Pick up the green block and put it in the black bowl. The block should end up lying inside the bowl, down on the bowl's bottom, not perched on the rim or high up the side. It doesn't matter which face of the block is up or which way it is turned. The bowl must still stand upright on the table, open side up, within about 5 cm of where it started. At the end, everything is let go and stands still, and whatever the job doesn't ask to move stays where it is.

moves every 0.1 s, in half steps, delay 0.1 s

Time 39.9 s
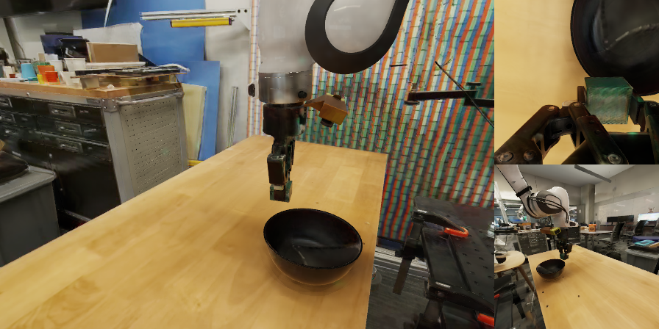C522 R519566362503600499468500405041e604424337

R550488440501498507490
R544492451503500508490
R541494458503500508490
R536494464501500507490
R531494469501500507490
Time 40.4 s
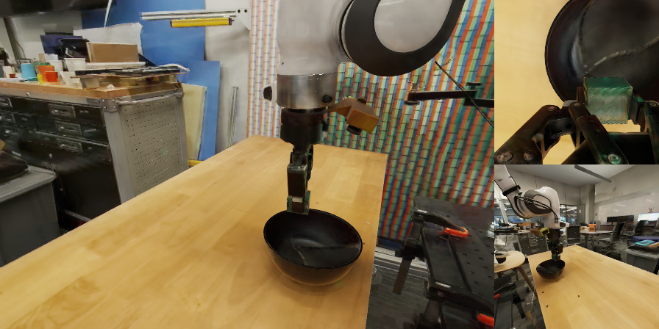C522 R525566353503600499469500405040e609422334

R527492473501500507490
R524492474501500507490
R524494474501500507490
R524494474501500507490
R521492479501500507490
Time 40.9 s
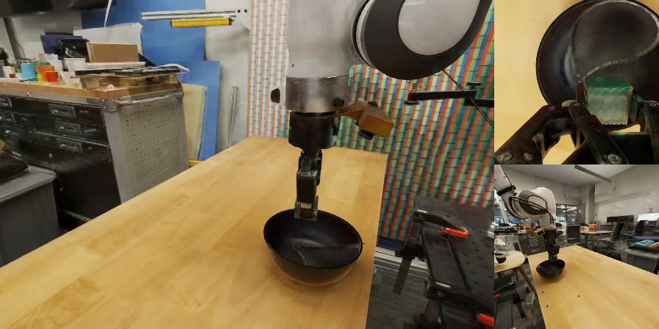C522 R527566349503600500468501405040e610421333

R519492485501498507490
R515490487501498507490
R513490491
R513490491
R513492491
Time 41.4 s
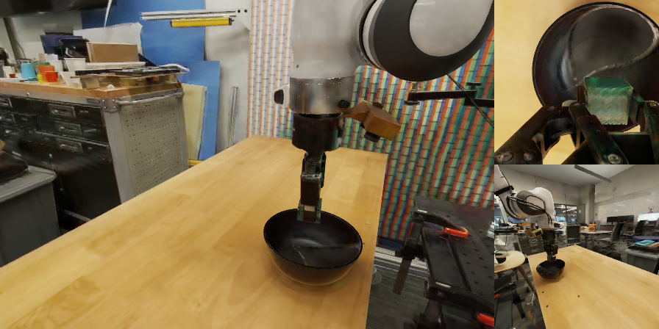C522 R528566348502600500469501405040e612421332

R512492493
R512492495
R505494498
hold
hold
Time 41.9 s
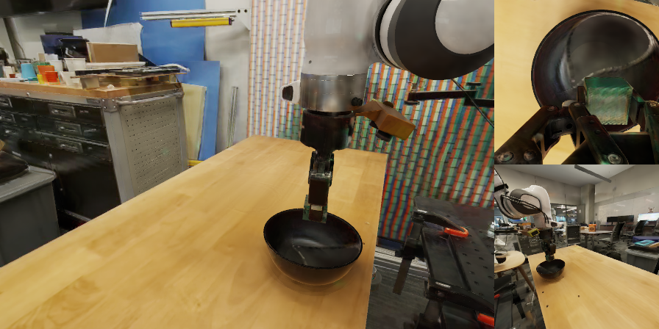C522 R530565346500600501470501405040e615420331

R496504503
R496504503
R496504503
R497504501
R496504500
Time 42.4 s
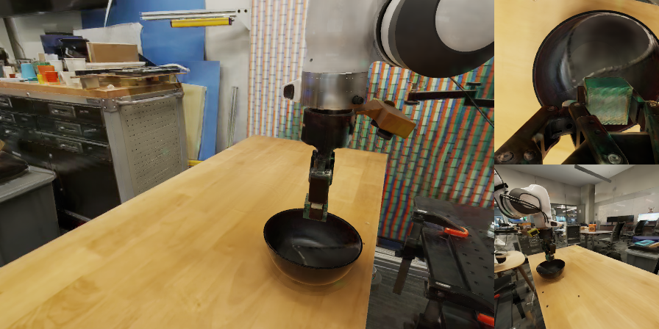C522 R530565347499600500469500405040e615420331

R496504500
R496504500
R496504500
R496526503
R495548502
R496572503
R498584504
R500582504
R499568506
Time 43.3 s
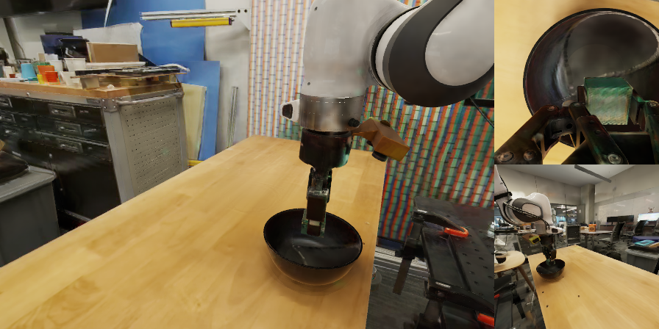C522 R530574346499600499469499405040e608422333

R496554509
R493542510
R493534510
R493528510
R496524509
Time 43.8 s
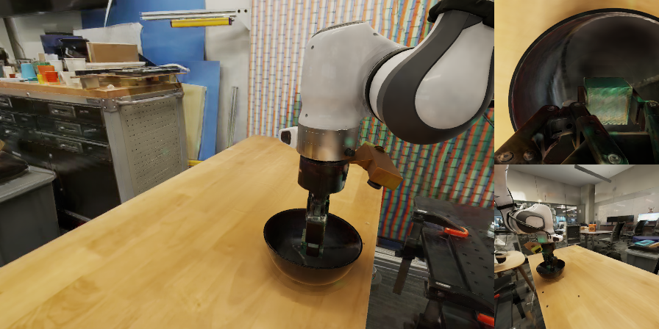C522 R530583346499600498470498405040e599426336

R496522509
R496522507
R496522507
R496518507
R495512506
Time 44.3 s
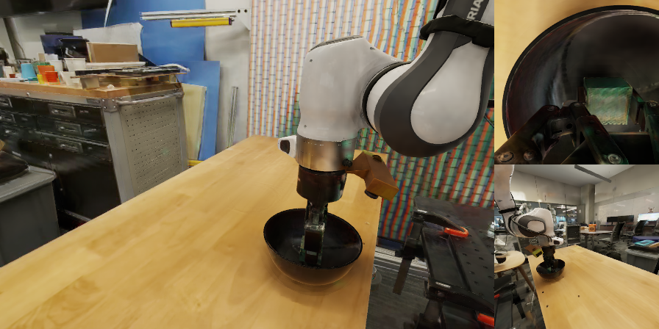C522 R530587346499600498470498405040e595428337

R495506506
R496502504
R497500505
R497500505
hold
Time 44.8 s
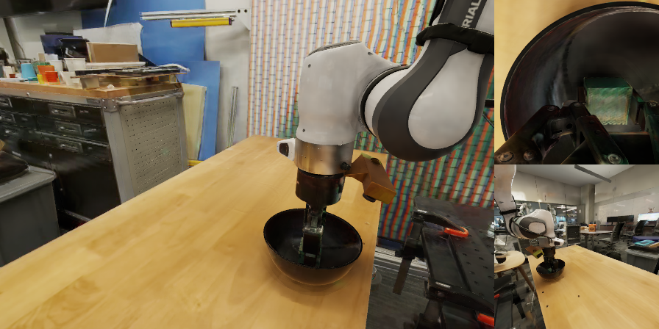C522 R530588347500600499470499405040e594429338

hold
hold
hold
R500500500501500498524
R502500501501500498524
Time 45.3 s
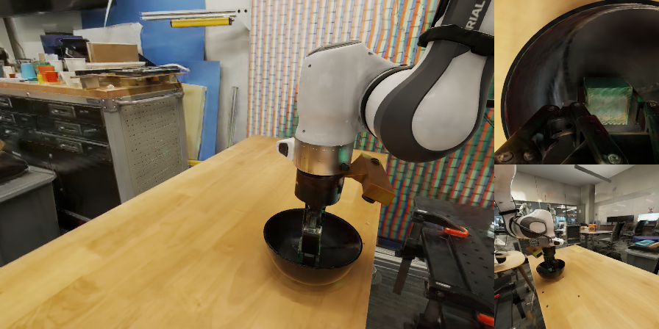C522 R530588347500600500469500405040e594429337

R502500501498500499524
R503500499498500499518
R503500499498500499509
hold
hold
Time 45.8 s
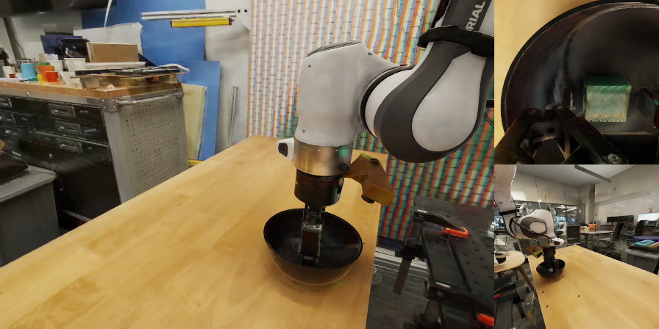C522 R530588347500600500469500405065e594429337

hold
hold
hold
hold
hold
hold
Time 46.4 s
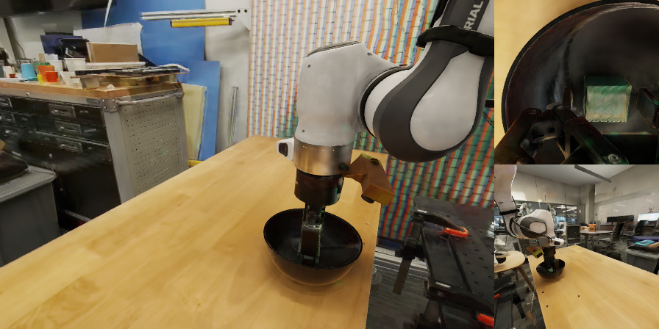C522 R530588347500600500469500405064e594429337

R500468500
R500438500
R499394502502500501511
R501358503502500501511
R504344502504500502518
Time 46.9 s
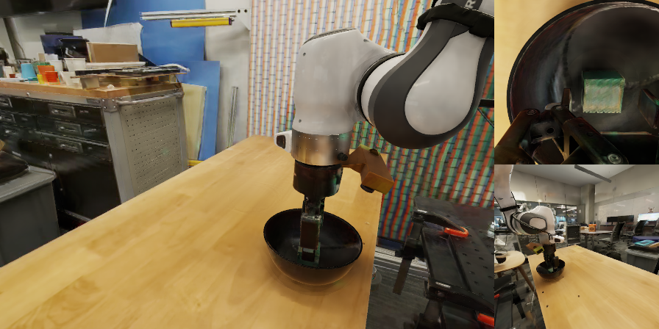C522 R529583347501600499469499405070e599427336

R508344502503500504510
R513388502503500504509
R515434501
R518474500
R518496500
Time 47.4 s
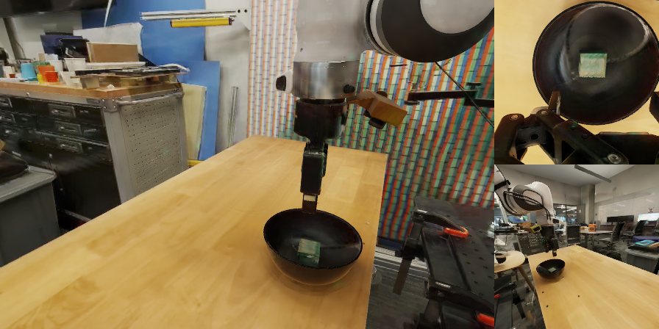C522 R528561347500600500469500405085e616419331

R515500501
R509496500
R502492501
R499492502
R497494501
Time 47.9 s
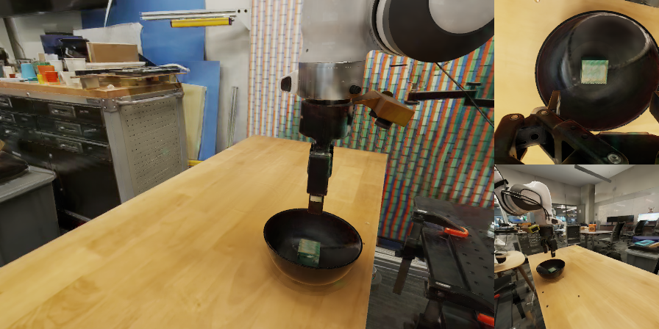C522 R530561347501600500469500405085e617419330

hold
hold
hold
R497504501
R498502499
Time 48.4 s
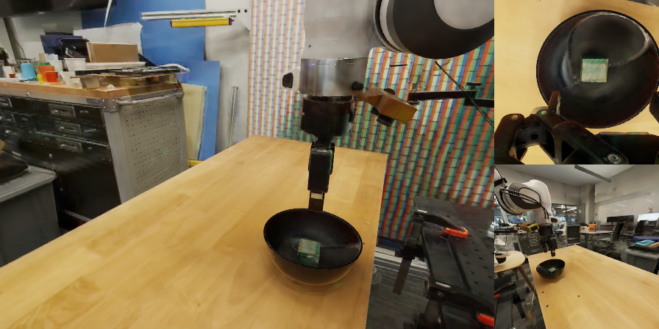C522 R530560347500600500469500405085e618419330

hold
hold
hold
hold
hold
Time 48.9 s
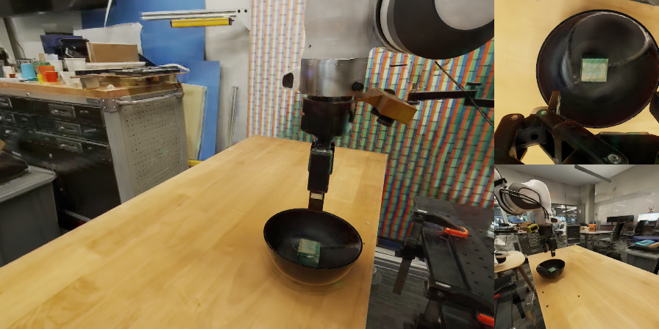C522 R530560347500600500469500405085e618419330

hold
hold
hold
hold
hold
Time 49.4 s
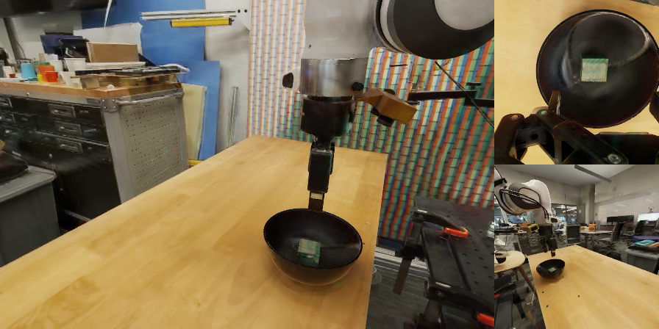C522 R530560347500600500469500405085e618419330

hold
hold
hold
hold
hold
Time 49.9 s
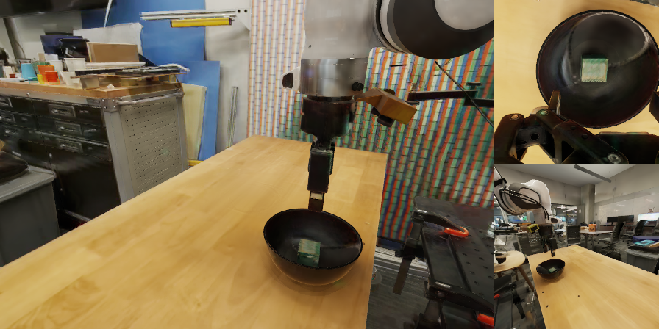C522 R530560347500600500469500405085e618419330

done
